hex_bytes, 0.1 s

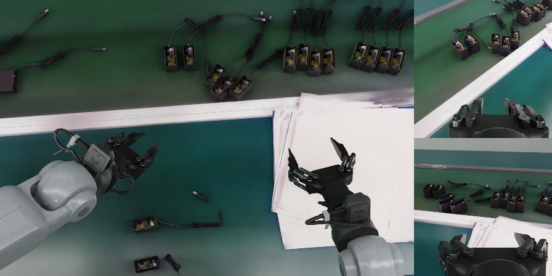R 211 1149 267, -21 57 80, 97 0 26, 89. L -120 1173 283, 40 76 52, 79 0 -61, 40. Camera 1252, 0 97 24, 100 0 0

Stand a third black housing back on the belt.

8008008008008008000007088AD75372D7EC90F7E2
